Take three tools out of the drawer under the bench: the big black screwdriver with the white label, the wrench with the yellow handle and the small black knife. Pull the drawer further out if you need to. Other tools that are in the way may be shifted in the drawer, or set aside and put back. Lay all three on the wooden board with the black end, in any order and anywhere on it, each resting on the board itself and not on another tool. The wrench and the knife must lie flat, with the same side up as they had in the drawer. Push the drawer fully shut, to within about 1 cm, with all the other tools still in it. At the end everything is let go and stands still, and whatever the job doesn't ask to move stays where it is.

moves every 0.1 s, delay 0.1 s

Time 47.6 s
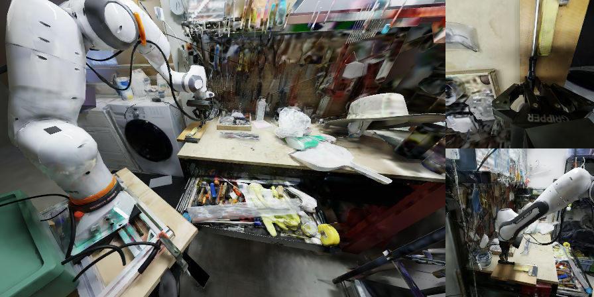C537 R464603467498600501402498521025e417483370

R504500504502498497490
R503500504502498497490
R503500504502498498490
R503500503502498498490
R502499502
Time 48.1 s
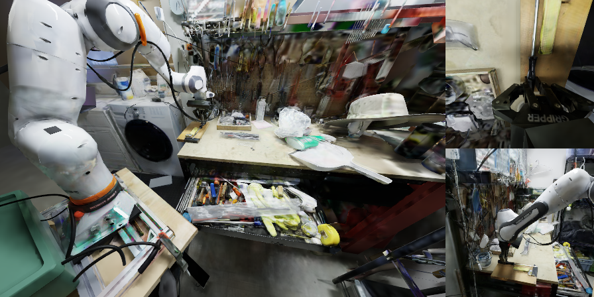C537 R464603467499600502402499520025e417484370

hold
hold
hold
R499500498
R498500498
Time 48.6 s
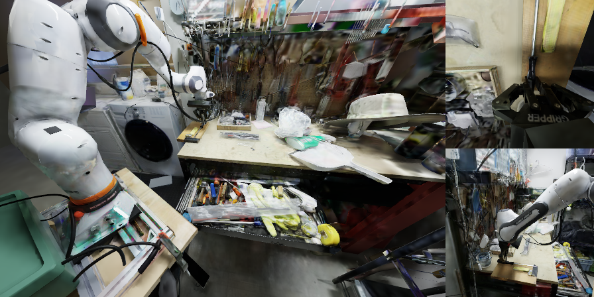C537 R465603468501600503402500519025e417484370

R498500498
R498500498
R499499498
R499499498
R499499498500500500514
R499499498500500500514
R499499498500500500514
R499499499499500500507
hold
